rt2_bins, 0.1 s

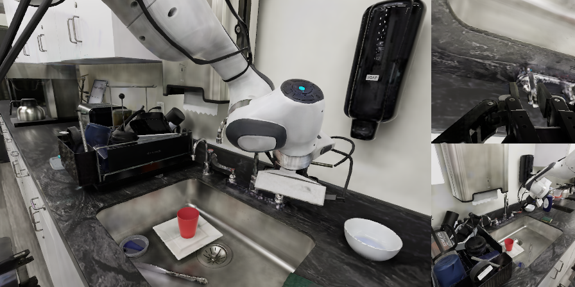R 753 -211 97, 50 22 -84, -34 94 4, 26. Camera 206 -458 399, 69 67 -28, 71 -71 4

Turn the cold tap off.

0 130 127 128 128 128 130 179
